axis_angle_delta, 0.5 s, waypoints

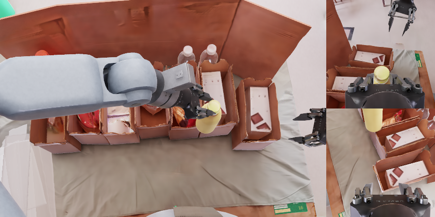R 340 -319 320, 13 38 -92, 95 -30 2, 58. L 376 -74 401, 8 -64 -77, -99 -13 0, 35. Camera 119 50 1172, 31 1 -95, 2 -100 0

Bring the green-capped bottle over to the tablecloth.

right position: 1.8 1.0 -2.8; rotation: -0.93 0.33 0.13 18.5; gripper: 5.6
left position: -10.5 -12.7 -1.7; rotation: 0.02 0.10 -0.99 2.1; gripper: 0.0
